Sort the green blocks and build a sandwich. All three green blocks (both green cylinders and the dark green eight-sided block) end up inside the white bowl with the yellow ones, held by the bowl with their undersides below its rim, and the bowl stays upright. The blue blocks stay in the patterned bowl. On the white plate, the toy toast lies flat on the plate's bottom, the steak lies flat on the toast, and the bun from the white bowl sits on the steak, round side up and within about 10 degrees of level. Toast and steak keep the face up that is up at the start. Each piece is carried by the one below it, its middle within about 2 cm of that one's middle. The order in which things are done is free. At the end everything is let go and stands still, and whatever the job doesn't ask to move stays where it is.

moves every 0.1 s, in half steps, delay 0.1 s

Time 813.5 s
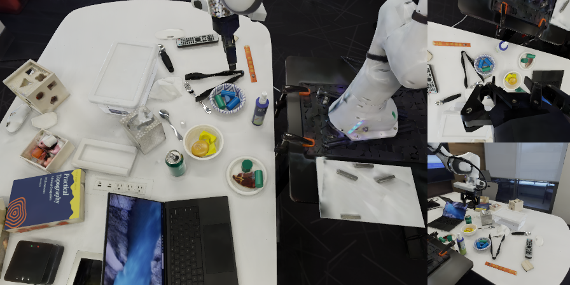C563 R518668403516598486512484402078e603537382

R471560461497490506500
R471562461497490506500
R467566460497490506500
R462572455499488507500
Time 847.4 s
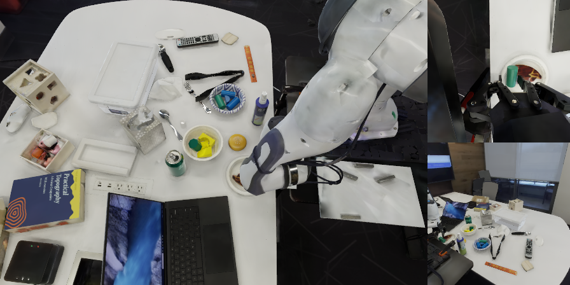C563 R548740335500600495400501506047e570573329

R483514483496496501500
R483512483494496500500
R484512485494496500500
R487512487494496500500
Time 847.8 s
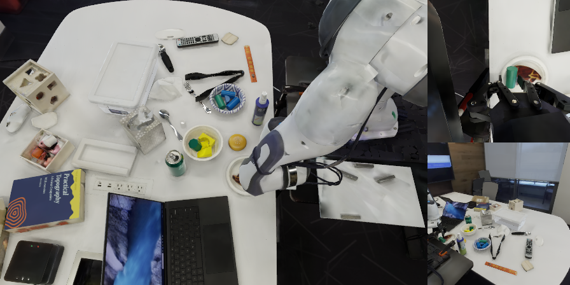C563 R547741334500600495400500506047e570574328

R490510493
R494506500
hold
hold
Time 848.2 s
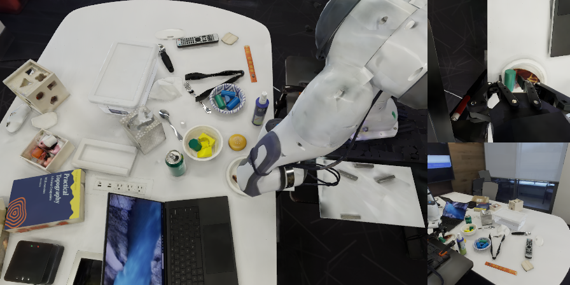C563 R546742333500600493400500504047e569575328

hold
R503496497
R504496496
R504496496
R504496496
R504496496
R503496497
R503496497
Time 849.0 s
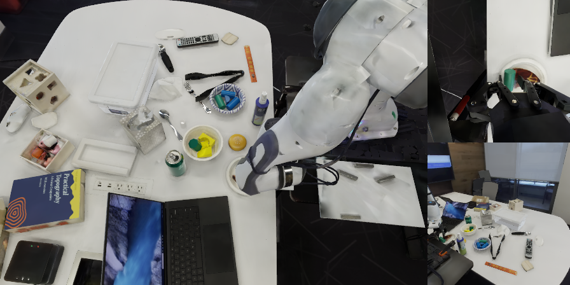C563 R546743333500600492400500504047e569575328

R501496499
R500496500
R500496500
hold
R501496501501502501460
R501498501501502501460
R503498503503502500460
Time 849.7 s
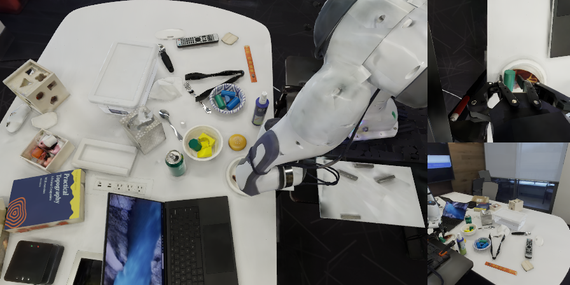C563 R546742332500600492400500504040e569575328

R503498503503502500466
R503498503503502500472
R503498503501500501472
R501498501500500500472
